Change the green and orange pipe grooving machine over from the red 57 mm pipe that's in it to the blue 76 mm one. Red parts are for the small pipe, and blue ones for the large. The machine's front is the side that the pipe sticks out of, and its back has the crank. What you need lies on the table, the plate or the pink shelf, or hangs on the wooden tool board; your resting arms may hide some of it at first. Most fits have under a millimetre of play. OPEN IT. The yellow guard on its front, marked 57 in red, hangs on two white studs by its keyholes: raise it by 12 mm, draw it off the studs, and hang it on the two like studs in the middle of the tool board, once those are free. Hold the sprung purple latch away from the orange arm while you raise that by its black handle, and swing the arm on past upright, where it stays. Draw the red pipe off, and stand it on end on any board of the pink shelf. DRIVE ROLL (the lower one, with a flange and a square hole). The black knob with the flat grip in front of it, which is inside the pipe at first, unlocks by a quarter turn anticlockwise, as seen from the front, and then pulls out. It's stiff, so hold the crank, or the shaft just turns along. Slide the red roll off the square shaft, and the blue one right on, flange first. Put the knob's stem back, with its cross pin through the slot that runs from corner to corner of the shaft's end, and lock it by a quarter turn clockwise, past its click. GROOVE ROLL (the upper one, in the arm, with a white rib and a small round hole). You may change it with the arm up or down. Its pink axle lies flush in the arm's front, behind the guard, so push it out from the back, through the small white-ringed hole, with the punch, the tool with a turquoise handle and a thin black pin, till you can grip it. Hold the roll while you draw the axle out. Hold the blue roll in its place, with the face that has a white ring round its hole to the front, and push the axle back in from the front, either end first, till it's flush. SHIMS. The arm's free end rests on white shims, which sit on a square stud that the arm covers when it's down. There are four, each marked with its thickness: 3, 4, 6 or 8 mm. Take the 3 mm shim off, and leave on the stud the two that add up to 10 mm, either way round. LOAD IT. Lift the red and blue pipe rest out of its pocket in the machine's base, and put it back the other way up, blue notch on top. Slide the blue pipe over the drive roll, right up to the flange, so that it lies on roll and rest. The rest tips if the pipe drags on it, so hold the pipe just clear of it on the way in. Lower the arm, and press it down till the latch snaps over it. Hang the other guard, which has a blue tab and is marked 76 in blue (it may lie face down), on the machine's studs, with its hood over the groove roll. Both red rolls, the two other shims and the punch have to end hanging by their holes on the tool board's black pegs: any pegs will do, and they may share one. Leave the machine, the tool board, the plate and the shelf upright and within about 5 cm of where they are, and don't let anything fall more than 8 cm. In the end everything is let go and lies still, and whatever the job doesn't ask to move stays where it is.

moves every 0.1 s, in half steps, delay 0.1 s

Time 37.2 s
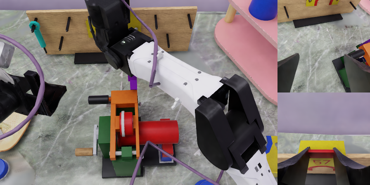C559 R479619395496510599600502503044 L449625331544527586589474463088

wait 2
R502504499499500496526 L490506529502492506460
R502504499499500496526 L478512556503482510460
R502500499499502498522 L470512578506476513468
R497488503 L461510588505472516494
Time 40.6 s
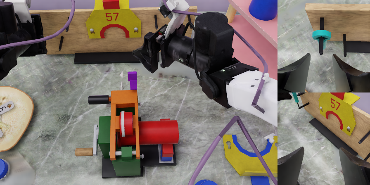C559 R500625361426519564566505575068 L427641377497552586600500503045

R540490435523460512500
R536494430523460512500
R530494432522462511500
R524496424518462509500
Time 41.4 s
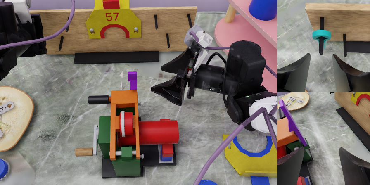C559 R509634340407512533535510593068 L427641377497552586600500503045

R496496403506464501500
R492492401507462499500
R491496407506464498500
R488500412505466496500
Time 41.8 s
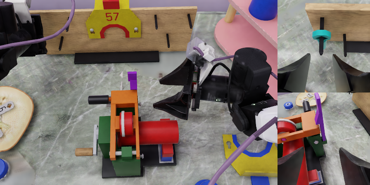C559 R509633331403511521522508597068 L427641377497552586600500503045

R488502422502472496500
R496506441502480496500
R498510450502484496500
R499514454503484495500
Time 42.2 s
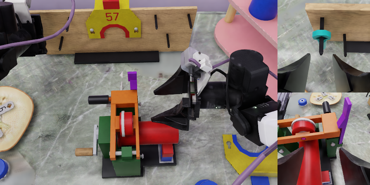C559 R506631321401512507508506600068 L427641377497552586600500503045

R498512456505484496500
R497510458505486496500
R497506461506486498500
R498504463506486498500
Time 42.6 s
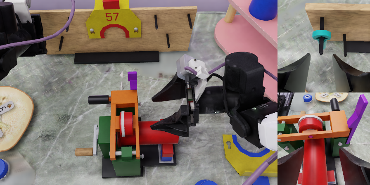C559 R505633317401515502503505600068 L427641377497552586600500503045

R498504463507486499500
R500500469507488499500
R501498476506492501500
R502496480504494502500
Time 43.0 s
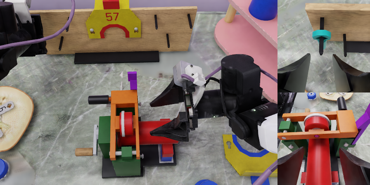C559 R505634314401517499499503600068 L427641377497552586600500503045

R502496483503494503500
R503496485503494503500
R501496486503494503500
R501498486
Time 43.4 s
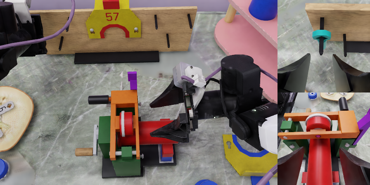C559 R505633313401517498498502600068 L427641377497552586600500503045

R501502489
R502504493
hold
hold
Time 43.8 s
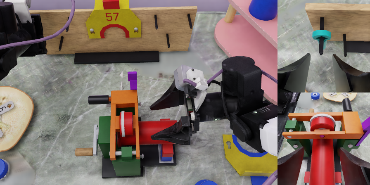C559 R505633311401516496496502600068 L427641377497552586600500503045

hold
hold
L500506513497500500500
L500510523494502499500
L501514527492502499500
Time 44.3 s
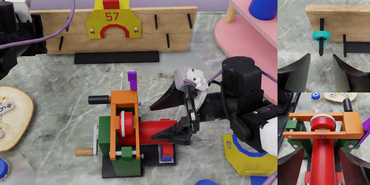C559 R505633311401516496496502600068 L427641377497551586600500503045

L501520517487502500500
L502524506487502500500
L503524503490502500500
L503524503492502499500
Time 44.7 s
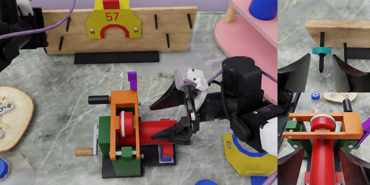C559 R505633311401516496496501600068 L426641383496552585600501504045

L502524506492502499500
L502520509494502499500
L503516503
L503512497
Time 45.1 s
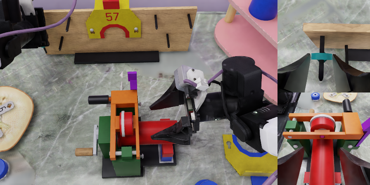C559 R505633311401516496496501600068 L426643385496554584600501504045

L505508496
L505508496
L505506496
L505508496
L505506496
L502506496
L502506496
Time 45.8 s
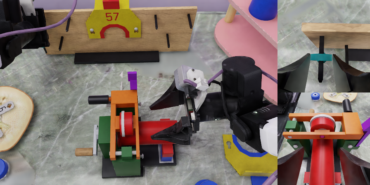C559 R505633311401516496496501600068 L426644385497554584600501504045

L500506497
L500504497
hold
hold
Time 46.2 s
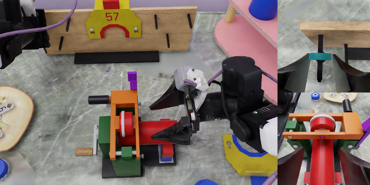C559 R505633311401516496496501600068 L427644385497555583600500503045

hold
L500500500500500500463
L500500500500500500463
L500500500500500500474
L500500500500500500492
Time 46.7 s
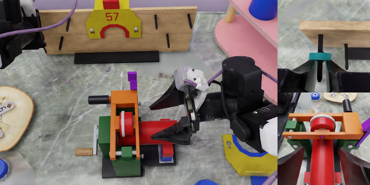C559 R505633311401516496496501600068 L427644384497555583600500503016

L500500500500500500492
L500500500500500500492
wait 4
L504496486
L510494474
L511494473
L508492462
L504492458
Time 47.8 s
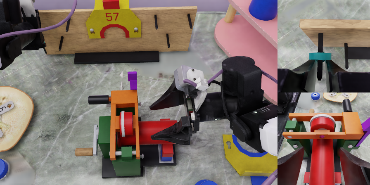C559 R505633311401516496496501600068 L427644384498555583600500503016

L503490456
L504492461
L505492462
L504494463
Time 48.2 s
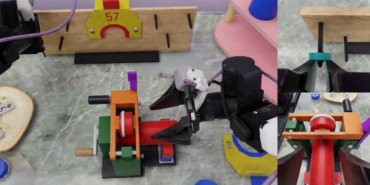C559 R505633311401516496496501600068 L427644380498556583600500502016

L504494463
L504494466
L503496472
L502496478
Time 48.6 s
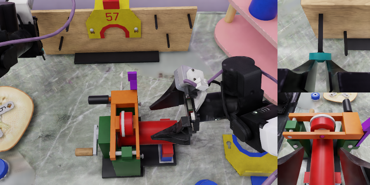C559 R505633311401516496496501600068 L427644377499556583600500502016

L503492485
L503490485
L503490485
L504488489
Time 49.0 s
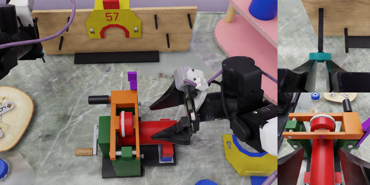C559 R505633311401516496496501600068 L427645375498557582600500502016

L506482498
L507484502
L503492503
hold
